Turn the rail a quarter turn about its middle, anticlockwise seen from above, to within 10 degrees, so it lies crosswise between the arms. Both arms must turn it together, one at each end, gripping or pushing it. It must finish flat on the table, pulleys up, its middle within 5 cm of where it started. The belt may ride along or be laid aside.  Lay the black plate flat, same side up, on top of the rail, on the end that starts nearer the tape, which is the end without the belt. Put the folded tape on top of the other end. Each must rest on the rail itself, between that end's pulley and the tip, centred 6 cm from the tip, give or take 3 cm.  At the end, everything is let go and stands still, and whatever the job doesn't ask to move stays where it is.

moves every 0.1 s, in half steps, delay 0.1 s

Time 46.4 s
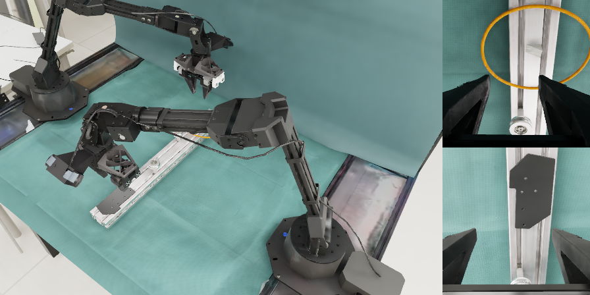C546 R437671379496600501419496559063 L484671465501600499580499441039

R498496498
hold
hold
hold
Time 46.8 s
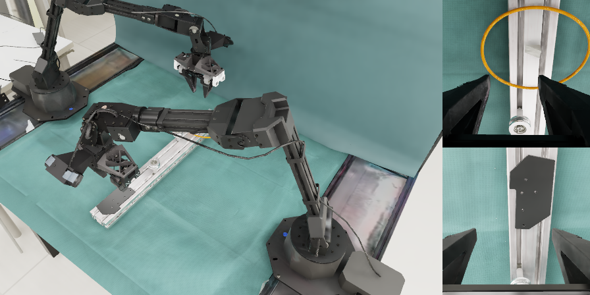C546 R437671379496600501419496559063 L484671465501600499581498441039

hold
hold
hold
hold
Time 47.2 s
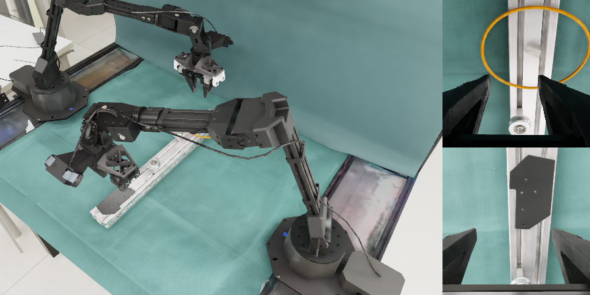C546 R437671379496600501419496559063 L484670465501600499581498441039

hold
hold
hold
hold
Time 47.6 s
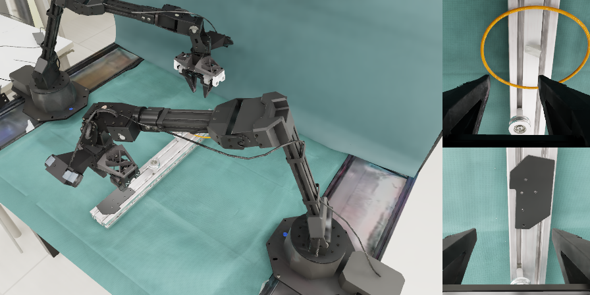C546 R437671379496600501419496559063 L484670465501600499581498441039

hold
hold
hold
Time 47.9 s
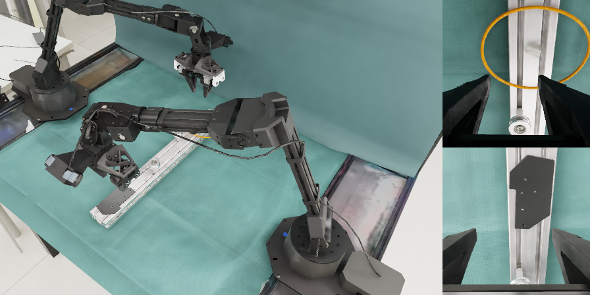C546 R437671379496600502419496559063 L484670465501600499581498441039

hold
hold
hold
hold
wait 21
done
